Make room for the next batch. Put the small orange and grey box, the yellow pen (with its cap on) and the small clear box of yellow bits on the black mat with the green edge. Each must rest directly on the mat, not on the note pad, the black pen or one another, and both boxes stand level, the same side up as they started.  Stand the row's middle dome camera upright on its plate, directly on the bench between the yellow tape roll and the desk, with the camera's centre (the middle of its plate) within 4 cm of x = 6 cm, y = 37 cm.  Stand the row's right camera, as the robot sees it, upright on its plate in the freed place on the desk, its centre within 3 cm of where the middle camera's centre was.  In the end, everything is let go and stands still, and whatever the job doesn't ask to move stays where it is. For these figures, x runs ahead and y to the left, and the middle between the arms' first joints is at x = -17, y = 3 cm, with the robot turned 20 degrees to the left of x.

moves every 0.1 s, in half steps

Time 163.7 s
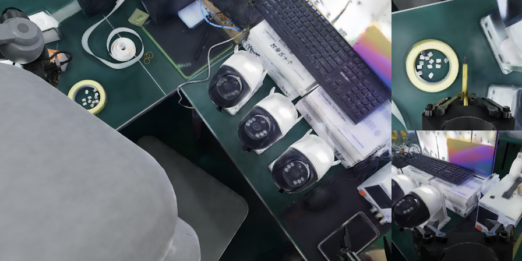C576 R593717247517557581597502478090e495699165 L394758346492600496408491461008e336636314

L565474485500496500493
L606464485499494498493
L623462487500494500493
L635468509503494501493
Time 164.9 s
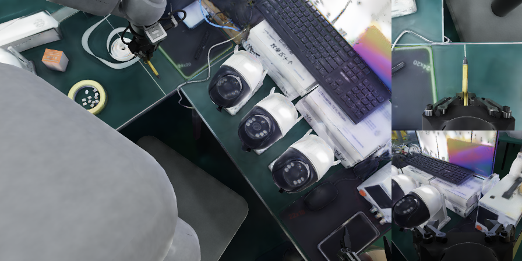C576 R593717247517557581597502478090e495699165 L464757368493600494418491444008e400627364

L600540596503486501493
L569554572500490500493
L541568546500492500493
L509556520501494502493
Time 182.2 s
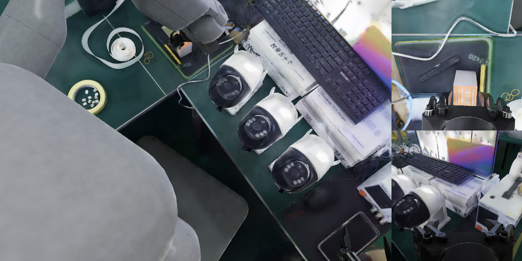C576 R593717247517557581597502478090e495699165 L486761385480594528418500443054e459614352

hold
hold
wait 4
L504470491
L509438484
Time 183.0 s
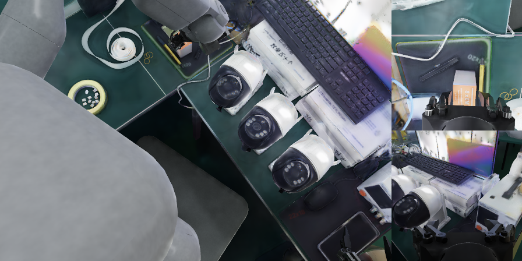C576 R593717247517557581597502478090e495699165 L486758384480594528418500442054e457611352

L504398482
L492378481e441406500
L485388485e433420502
L487412484
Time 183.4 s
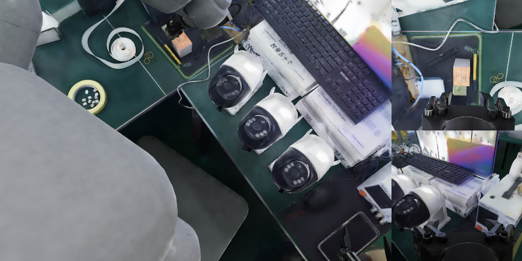C576 R593717247517557581597502478090e495699165 L485736381480594528418500442054e449596351

L492454489
L496482497
L497500495
L496500497
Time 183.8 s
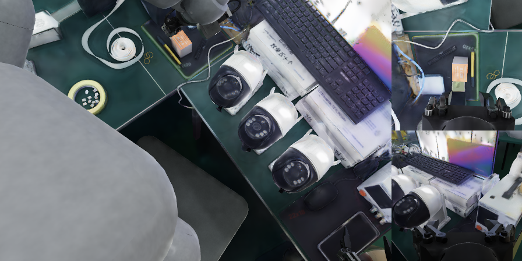C576 R593717247517557581597502478090e495699165 L485733381480594528418500443054e447592350

hold
hold
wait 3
R502500499e501498497
R508500498497500495500e506492490
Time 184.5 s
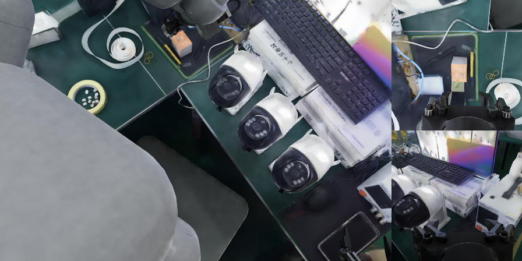C576 R594717247518557580597501478090e496699164 L484732380480594528418500443054e447592350

R519498497492498489500e513484477
R525496500489494483500e522474465
R531492503486492478500e531466456
R533490507484492475500e534456450
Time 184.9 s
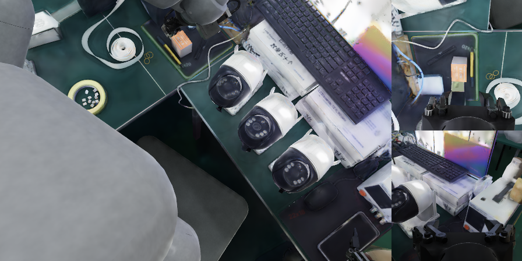C576 R600716246524560576597487480090e500693158 L484732380480594528418500443054e447592350

R534486516483488473500e542446443
R532484526484484470500e550436441
R530480538484482467500e557426442
R517478552486480466500e562418443
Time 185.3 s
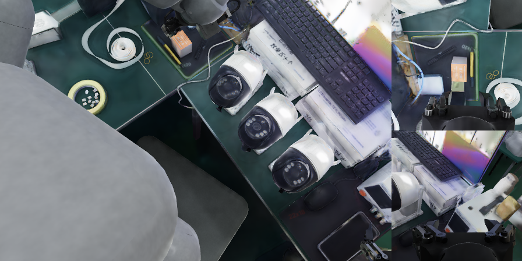C576 R607713251530561573594467489090e507683148 L484732380480594528418500443054e447592350

R503478569489476467500e570410448
R486482583494472472500e579404457
R467488593497468474500e586400466
R444494601502468478500e590398478
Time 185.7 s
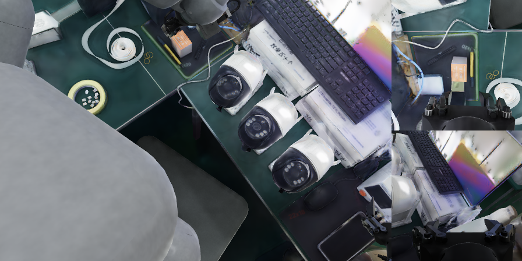C576 R607706269531555578583444506090e524663140 L484732380480594528418500443054e447592350

R422500607506468485500e595398491
R398508606510466492500e599400505
R381514599511468499500e602406520
R368520588513472507500e602414533
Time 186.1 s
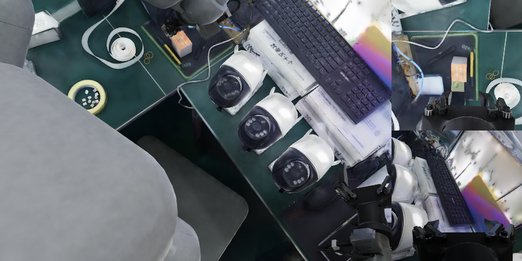C576 R589705289518545588577438516090e542645141 L484732380480594528418500443054e447592350

R355522577517474514500e603424546
R351526561516478521500e600436557
R351530545513482527500e596448568
R356530533512488530500e591462575
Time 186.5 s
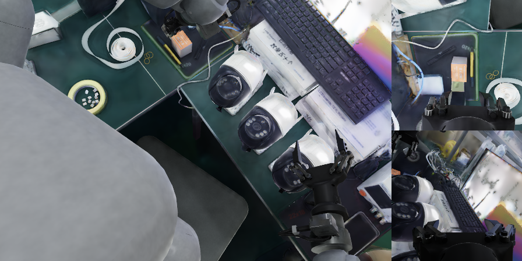C576 R563707301503533594583447516090e560633152 L484732380480594528418500443054e447592350

R365532517509492534500e584476582
R375532505507496537500e575486582
R389534492502502538500e567498584
R400536484500504537500e558506582
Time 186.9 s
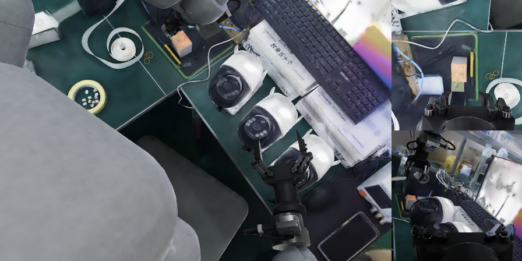C576 R543711302497527596594467512090e574630167 L484732380480594528418500443054e447592350

R411538478497506536500e549516578
R424542473493508533500e542522573
R435536474491508530500e535524568
R445532475492510527500e527524558
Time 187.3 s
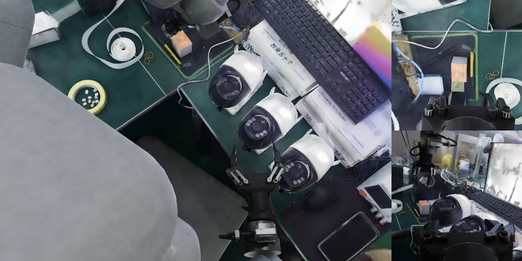C576 R531718298499529596599488505090e581634179 L484732380480594528418500443054e447592350

R454530475492508523500e520526549
R462528475492506518500e514522538
R473520480493504513500e509516529
R480512488498502508500e505512518
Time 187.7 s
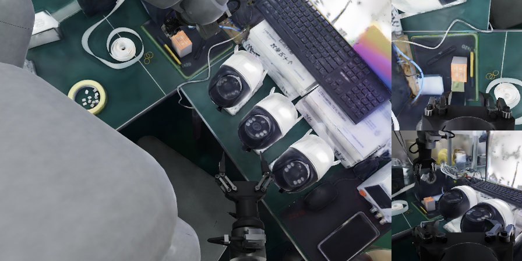C576 R525723293500533594600499500090e584637186 L484732380480594528418500443054e447592350

R491506496e502508508
R495502498
hold
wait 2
R499530503504506500500
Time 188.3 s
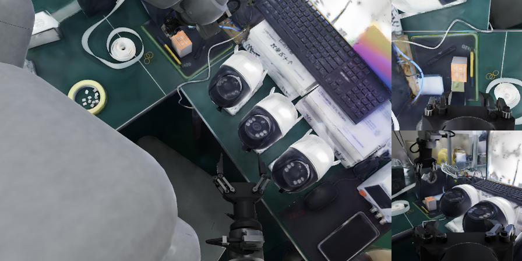C576 R525724293502532595600500498090e584641190 L484732380480594528418500443054e447592350

R500560504509510500500
R490602508512514500500
R496622514513522500500
R505626527513530500500e439668559
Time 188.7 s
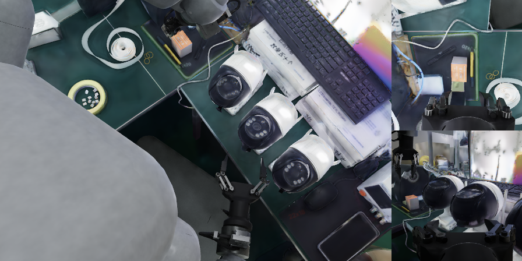C576 R530741296518523596598499482090e582663208 L484732380480594528418500443054e447592350

R519616540513538500500e421654531
R535590540509540500500
R534566541505534502500
R519532526504520503500e462548489
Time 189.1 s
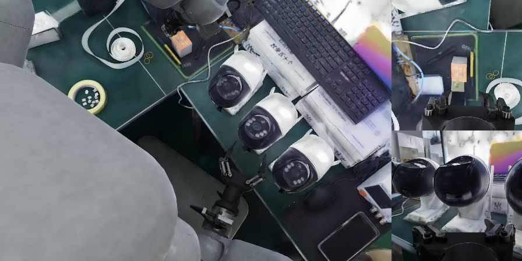C576 R537757304541517590591500459090e570684212 L484732380480594528418500443054e447592350

R507512508503508501500e482520485
R500506496
hold
hold
